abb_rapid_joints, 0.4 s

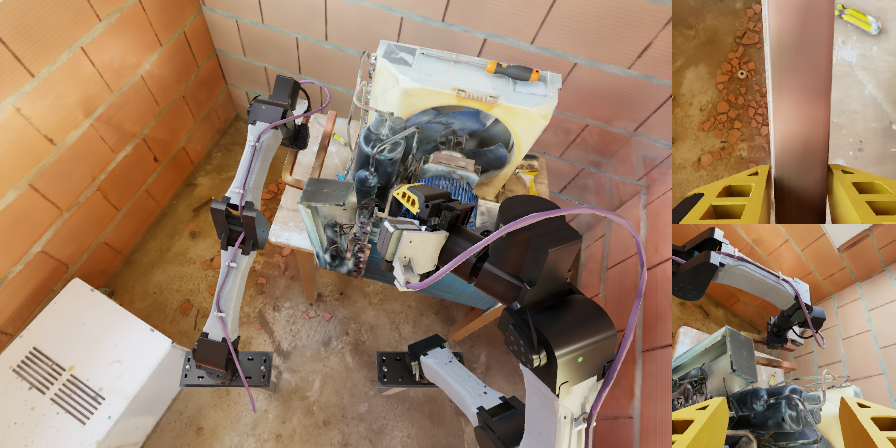R joints 21 54 107 -73 -23 -64, 147 -106 481, 67 67 -32, 58 -20 79, 52. L joints -14 153 166 -74 1 2, 578 84 144, 47 -13 -87, -28 -96 -1, 23. Camera -100 -20 916, 47 -1 -88, 0 -100 1
T_ROB_R: MoveAbsJ [21.2,54.4,106.6,-72.5,-22.8,-64.5], vmax, fine, tool0;
T_ROB_R: g_MoveTo 51.9;
T_ROB_L: MoveAbsJ [-13.6,152.7,166.1,-74.1,0.8,1.9], vmax, fine, tool0;
T_ROB_L: g_MoveTo 23.2;

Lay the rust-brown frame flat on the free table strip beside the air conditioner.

T_ROB_R: MoveAbsJ [21.8,54.4,106.6,-72.2,-22.3,-64.5], vmax, fine, tool0;
T_ROB_R: g_MoveTo 52.5;
T_ROB_L: MoveAbsJ [-13.6,157.0,164.7,-79.3,0.7,-1.6], vmax, fine, tool0;
T_ROB_L: g_MoveTo 0.0;
